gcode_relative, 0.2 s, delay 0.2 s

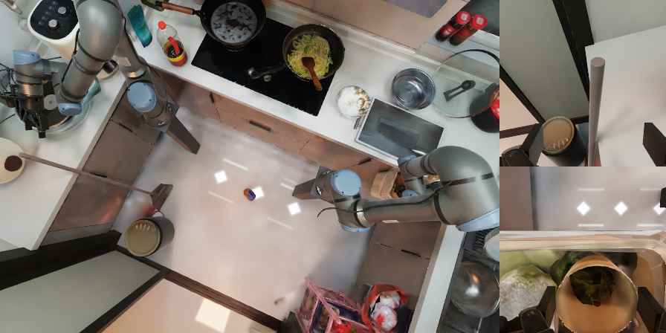R 139 -898 712, -1 0 -100, 1 100 0, 72. L -335 788 1072, -84 -7 -54, 6 97 -23, 87. Camera -243 -147 2030, 14 6 -99, 40 -92 0

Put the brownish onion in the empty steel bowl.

T1 G91 G1 X-0.4 Y0.1 Z8.8 A0.1 B0.3 C0.0 S82.3
T2 G91 G1 X0.0 Y0.0 Z0.0 A0.0 B0.0 C0.0 S87.6
